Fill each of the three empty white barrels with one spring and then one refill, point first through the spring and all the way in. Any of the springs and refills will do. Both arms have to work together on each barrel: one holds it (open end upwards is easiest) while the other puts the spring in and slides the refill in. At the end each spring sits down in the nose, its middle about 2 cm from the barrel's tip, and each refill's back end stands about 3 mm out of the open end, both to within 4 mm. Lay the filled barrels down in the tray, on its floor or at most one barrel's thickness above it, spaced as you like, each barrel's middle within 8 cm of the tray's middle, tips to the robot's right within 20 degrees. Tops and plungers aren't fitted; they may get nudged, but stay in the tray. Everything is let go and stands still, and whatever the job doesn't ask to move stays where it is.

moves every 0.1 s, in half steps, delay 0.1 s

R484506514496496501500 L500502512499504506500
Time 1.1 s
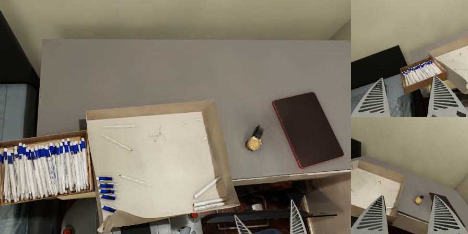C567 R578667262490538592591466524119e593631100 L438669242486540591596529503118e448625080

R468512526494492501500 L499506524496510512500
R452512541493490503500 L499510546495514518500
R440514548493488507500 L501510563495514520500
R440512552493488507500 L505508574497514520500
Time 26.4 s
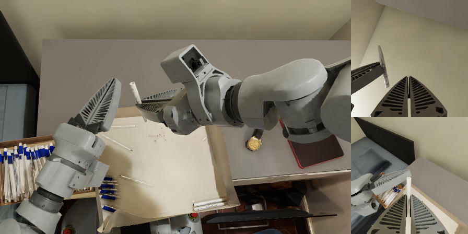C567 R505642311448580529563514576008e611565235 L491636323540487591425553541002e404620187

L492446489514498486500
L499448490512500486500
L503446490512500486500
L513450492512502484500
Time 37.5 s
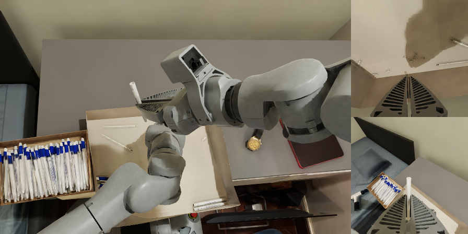C567 R505642311448580529563514576008e611565235 L525707329511574566401505511003e451617224

L476468513515508492500
L477468509515508492500
L475470506515508492500
L473470504515508492500
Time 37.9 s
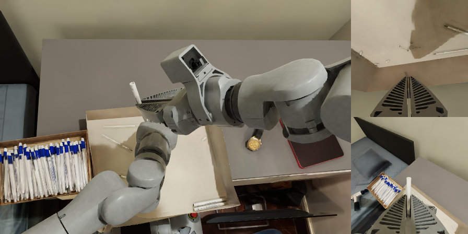C567 R505642311448580529563514576008e611565235 L522700331519566573402509518003e440618220

L471470504515508492500
L469468502515508492500
L468468499515506492500
L468466497515506492500
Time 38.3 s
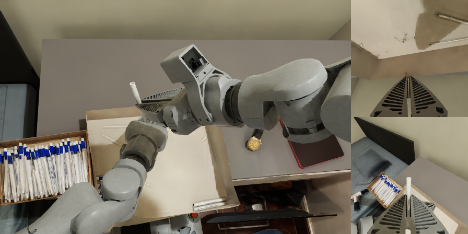C567 R505642311448580529563514576008e611565235 L518693332528556578404512525003e430619215

L468466497515506492500
L464462497515504492500
L464460495516504490500
L464456495516504490500
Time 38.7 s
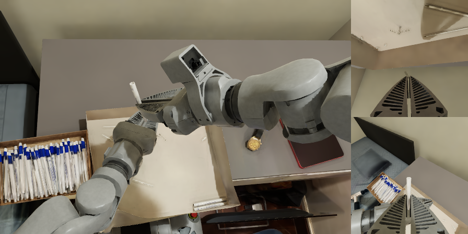C567 R505642311448580529563514576008e611565235 L514686330535545582406515532003e421619208

L460456494516504490500
L463452493518504490500
L461452492518502490500
L463452491516502490500
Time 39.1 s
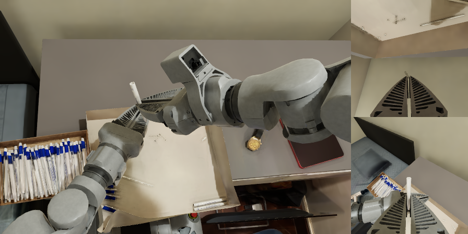C567 R505642311448580529563514576008e611565235 L508676329541532586409518537003e413619201

L463450489516502490500
L463448489518502490500e474508458
L463448489518500490500e476508458
L466458483514500490500
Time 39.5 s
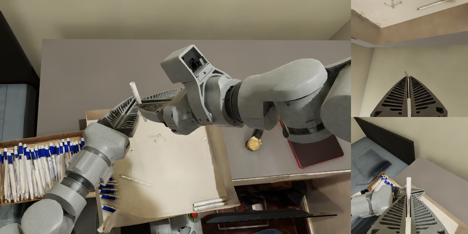C567 R505642311448580529563514576008e611565235 L502666326544519588411519541003e408619194

L468450485516502490500
L468444487518502490500
L469446487518500490500
L471444488516500490500
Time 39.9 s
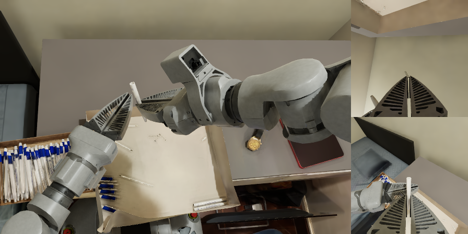C567 R505642311448580529563514576008e611565235 L497656323546505589413521544003e405619189

L473444488516500490500
L475442490515500492500
L477442489517500492500
L479438491518500490500e496510483
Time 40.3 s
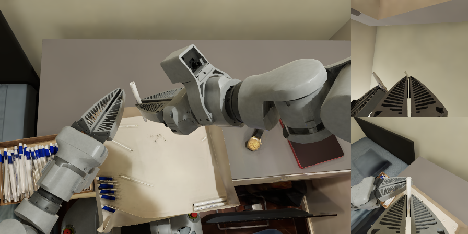C567 R505642311448580529563514576008e611565235 L493644321547493588415522547003e403620185

L481440493516500490500
L487448492516500490500
L491442493518500490500
L494438497518500488500
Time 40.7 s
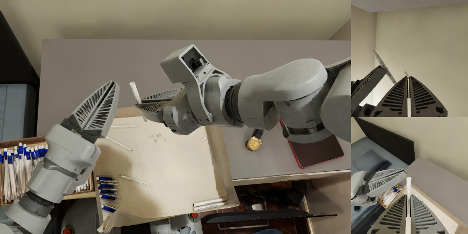C567 R505642311448580529563514576008e611565235 L491633319546479586416522550003e404622184

L498438500518502488500
L508442503518502488500
L513446506518502490500
L515464506513502492500
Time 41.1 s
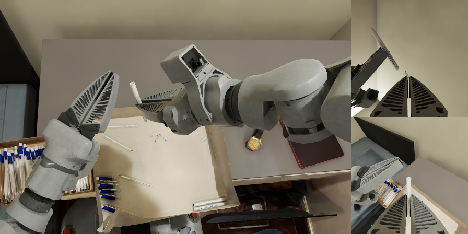C567 R505642311448580529563514576008e611565235 L492622319545466582419522554003e407625186

L511478508509502495500
L511484506507502497500
L509484505505500497500e513516506
L507486505505500497500
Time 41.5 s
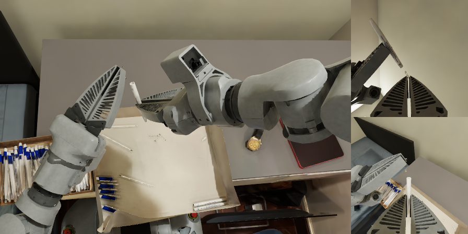C567 R505642311448580529563514576008e611565235 L494619320545461580420521556003e410628189

L510502503
L508504503
L506500503502500498500
hold
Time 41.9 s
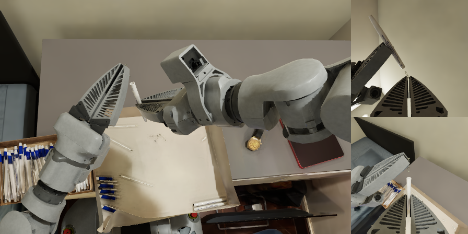C567 R505642311448580529563514576008e611565235 L496620321545459580420522556003e412630189

hold
hold
hold
L501504496
L501508494
